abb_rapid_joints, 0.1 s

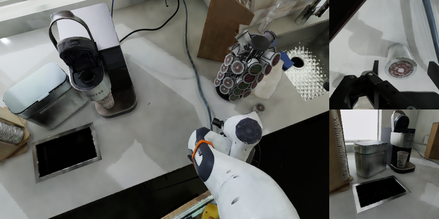R joints -49 -2 -3 -154 2 172 -1, 304 -394 56, 20 -26 -94, 80 60 1, 74. Camera 226 -51 860, 32 -17 -93, -47 -88 0
MoveAbsJ [-48.8,-1.7,-3.1,-153.7,1.9,171.9,-1.0], vmax, fine, tool0;
g_MoveTo 73.8;

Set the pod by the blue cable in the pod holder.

MoveAbsJ [-48.5,1.9,-3.1,-151.9,4.3,174.6,-4.1], vmax, fine, tool0;
g_MoveTo 74.5;
